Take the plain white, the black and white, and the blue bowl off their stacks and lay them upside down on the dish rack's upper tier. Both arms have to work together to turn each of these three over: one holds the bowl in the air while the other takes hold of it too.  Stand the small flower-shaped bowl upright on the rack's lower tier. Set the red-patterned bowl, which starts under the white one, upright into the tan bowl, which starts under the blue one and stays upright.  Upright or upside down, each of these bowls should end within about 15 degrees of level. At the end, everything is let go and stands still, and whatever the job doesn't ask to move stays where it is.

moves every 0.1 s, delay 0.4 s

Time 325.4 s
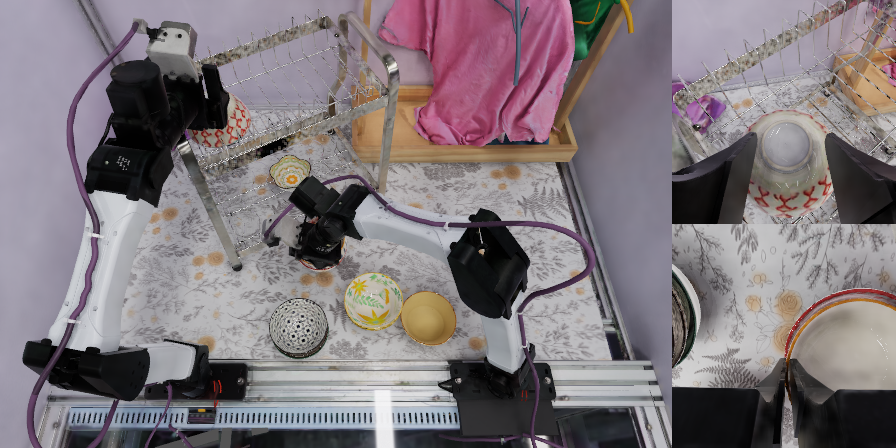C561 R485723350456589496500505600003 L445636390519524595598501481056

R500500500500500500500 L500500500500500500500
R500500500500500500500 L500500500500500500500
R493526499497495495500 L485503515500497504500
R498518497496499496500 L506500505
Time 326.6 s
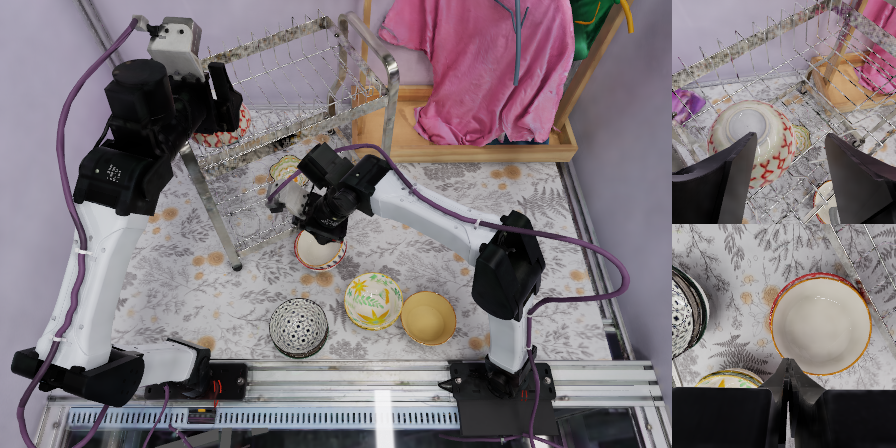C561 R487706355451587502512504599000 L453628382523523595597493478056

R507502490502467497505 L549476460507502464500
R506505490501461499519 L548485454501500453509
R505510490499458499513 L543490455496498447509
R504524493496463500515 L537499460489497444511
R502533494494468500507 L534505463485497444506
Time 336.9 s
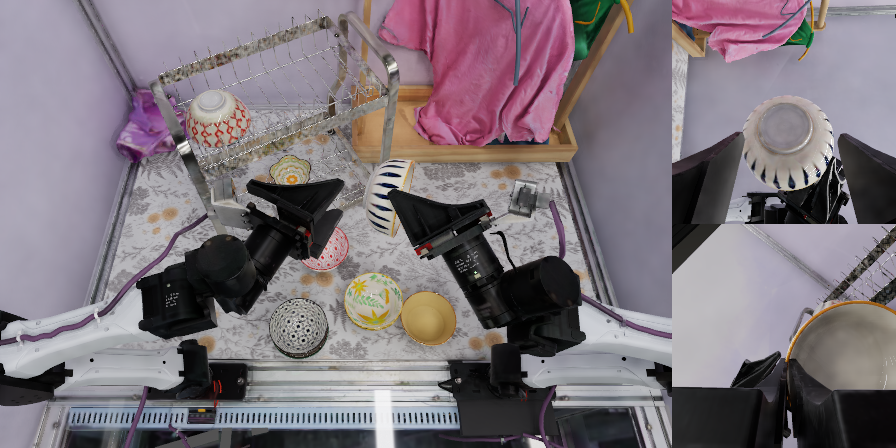C561 R517623331453466581530581551003 L497635336551498586502400497077

R499502501
R499502501
R499502501
R499502500
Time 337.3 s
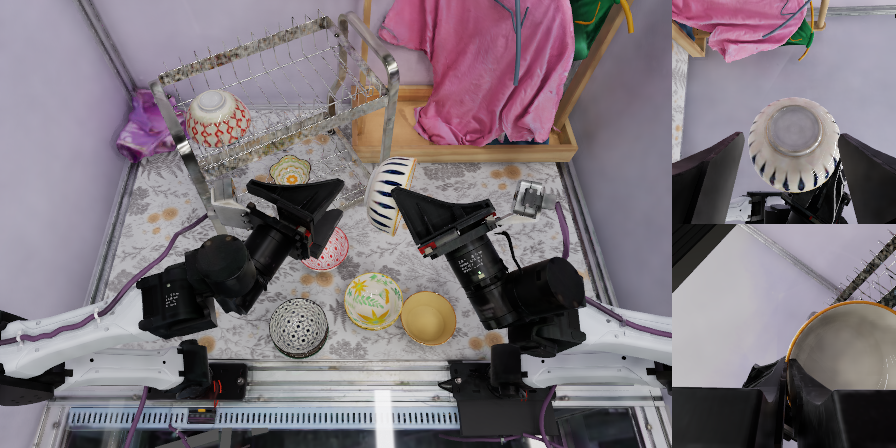C561 R518621331454464581527582551003 L497635336551498586502400497077

R499502500
R499502500
hold
hold
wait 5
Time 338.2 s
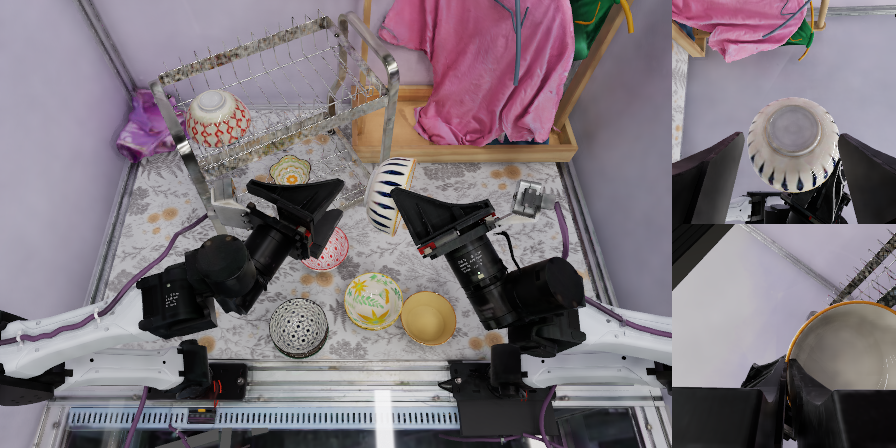C561 R517622331454465581527582551003 L497635336551498586502400497077

L510499505499502500500
L520499510498504499500
L526499512497506499500
L526493511497507497500
L523489503498507495500
L517483496499505493500
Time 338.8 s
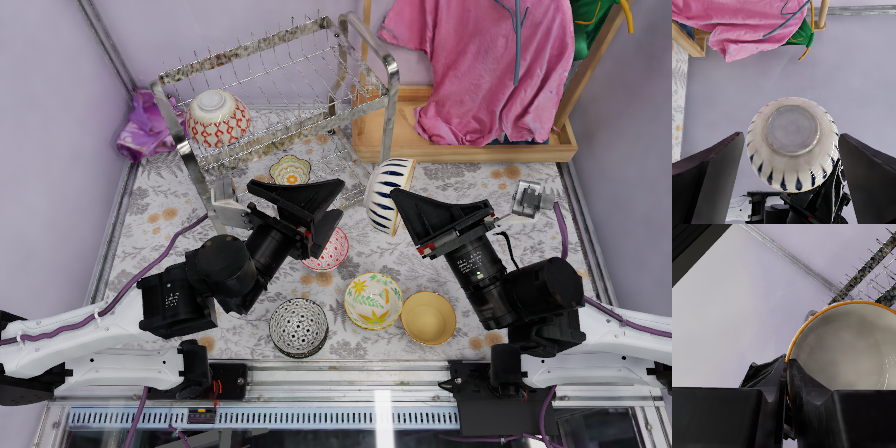C561 R517622331453465581528582551003 L498636337552499586502400497077

L510481495500503493500
L508482496501503493500
L506484496501503494500
L506485496501503494500
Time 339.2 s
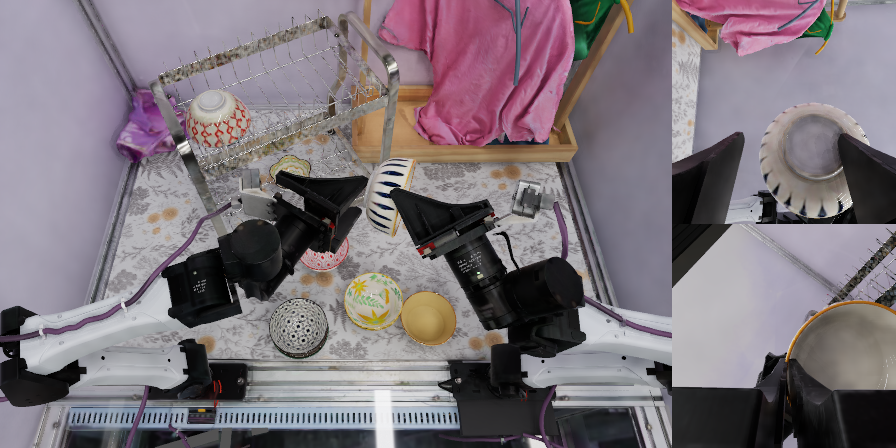C561 R517622331453465581528582551003 L505640341555504584507400500077

L506485496501503494500
L506485496501503494500
L506486496501503494500
L505488495501503495500
L503493497500502497500
L499498500
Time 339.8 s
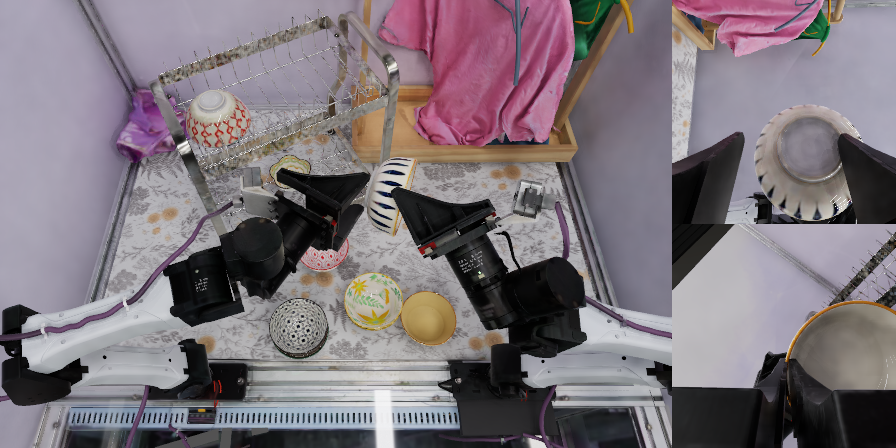C561 R518621331454465581527582551003 L506638341554504584506400501077

L497500502
L497502503
L497502503
L497502502
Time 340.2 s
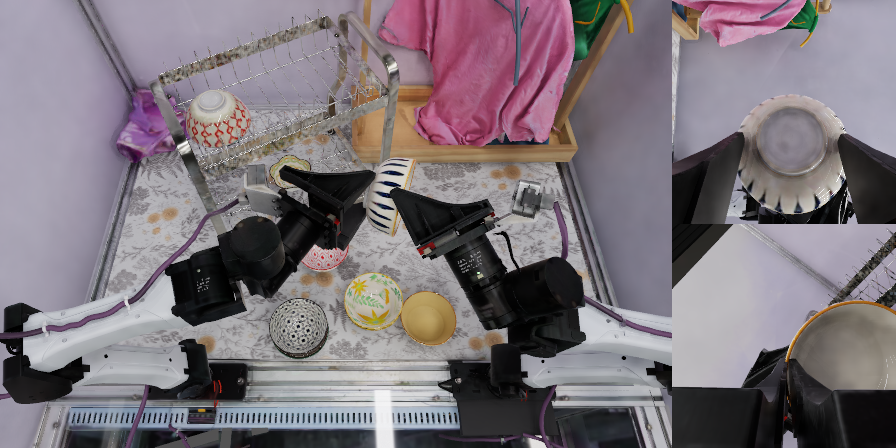C561 R517622331453465581527582551003 L508635339558500582501400499077

L498502501
L498502501
L498502501
L498502501
L499502500
L501503502500499501491
L504502504500499501491
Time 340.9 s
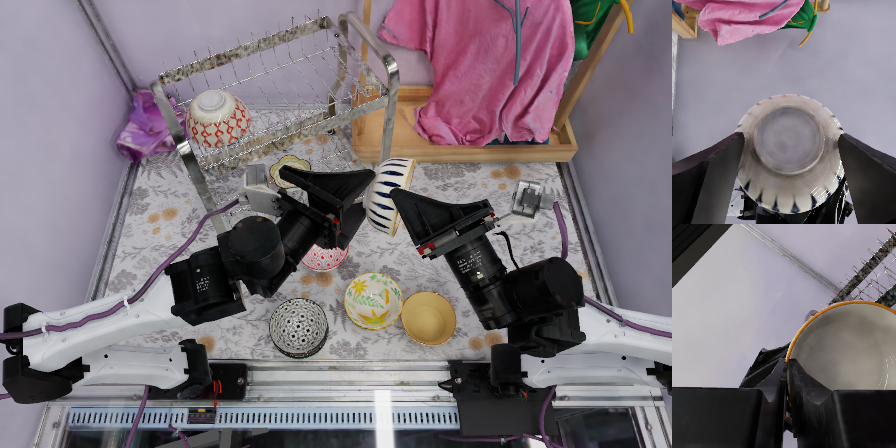C561 R517622331453465581527582551003 L508635339558500582500400500077

L504502504500499501483
L505502502500500501489
L505502501500501501460
L506503500500501501460
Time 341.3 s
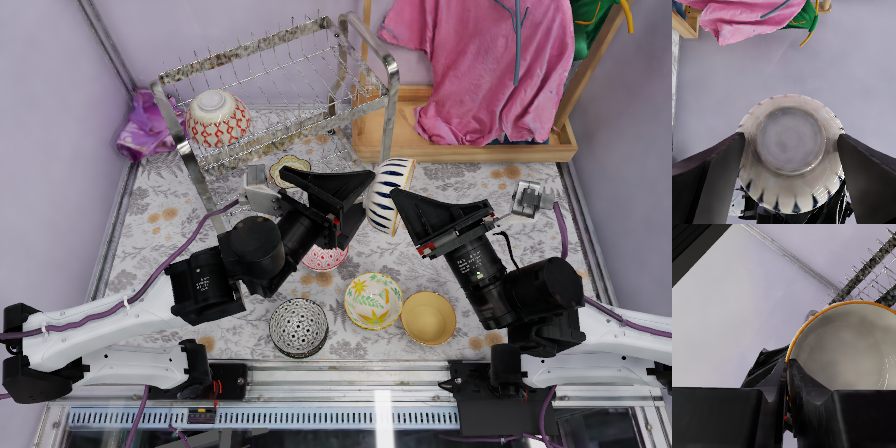C561 R517622331453465581528581551003 L508635340557500582500400500072

L506503499501502501460
L506503499501502501460
L506503500501502501460
L506503499
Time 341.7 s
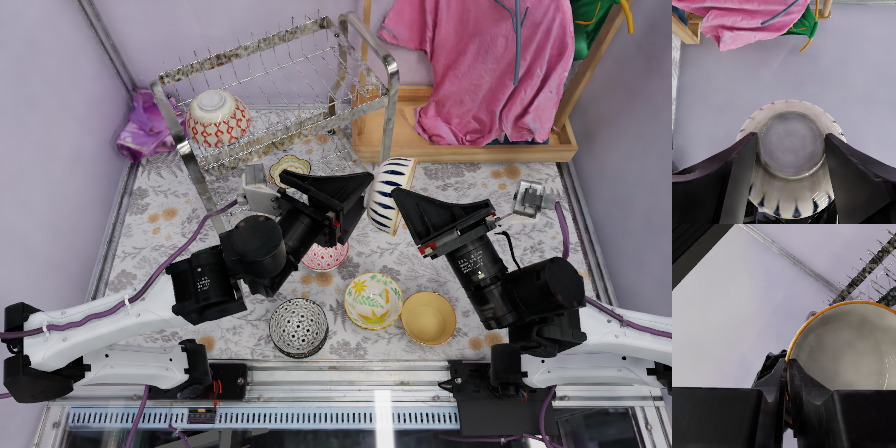C561 R518621331454465581527582551003 L507635340555501583501400500054

L505503499
R498500499 L505503498
R498500499 L504503498
R498500499 L504503498
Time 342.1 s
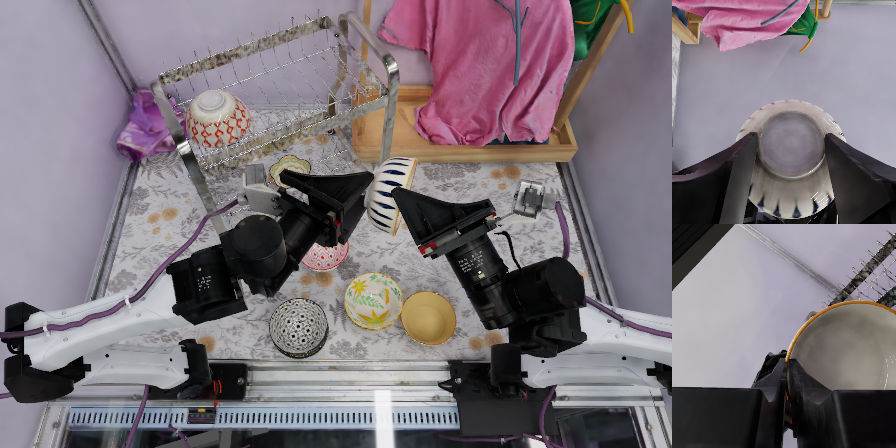C561 R518621331454465581527582551003 L507635341555501583500400500054

R497501499 L503503498
R497501499 L503503498
R497501499 L502503498
R497501499 L501503499
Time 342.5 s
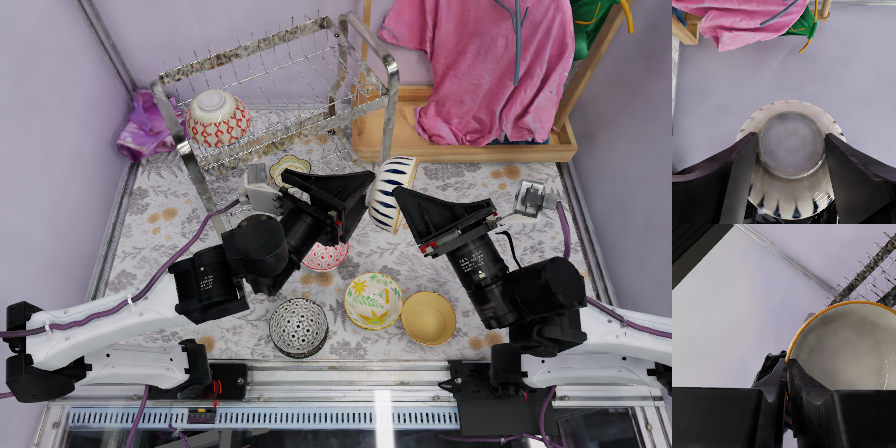C561 R518621331454465582528581551003 L508635341555500583500400500054

R497501499 L501503499
R497501499 L501503499
R497501499 L501503499
R497501499 L501503499
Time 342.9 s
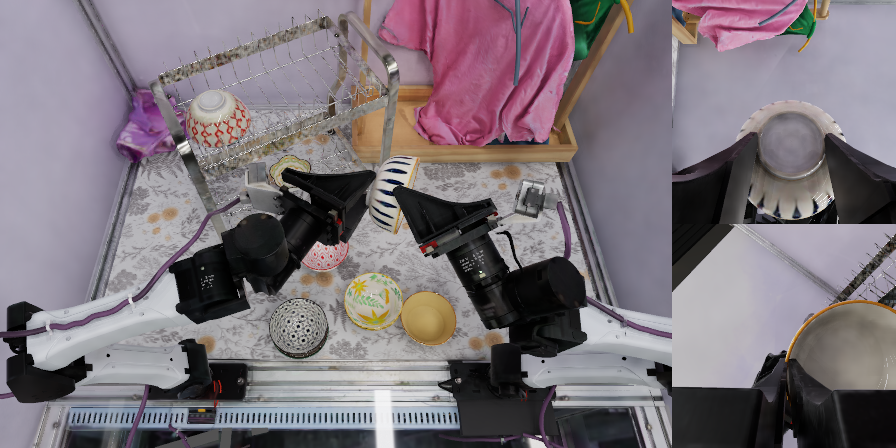C561 R518621331455465582528582551003 L508634341556500583500400500054

R497501499 L501503499
R497501499 L501503499
R498501499500499500525 L501503499
R498501499500499500525 L501503499
R501504494500499499521 L500503500
R509505491 L495495502499497497490
R516507482 L492487513502495502490
R520510476501502500500 L487479527506491506490
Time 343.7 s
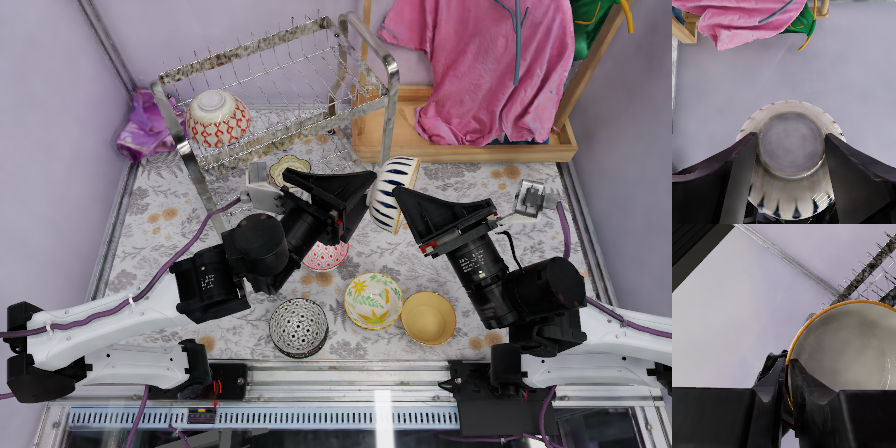C561 R517621331454465581527582551016 L509635341557500582502400499054

R511524470506500489500 L479464551513485515490
R502535469510501478500 L468451575519478520490
R488543474516501467500 L456442594523473525490
R478551483521504458500 L451437593525476527490
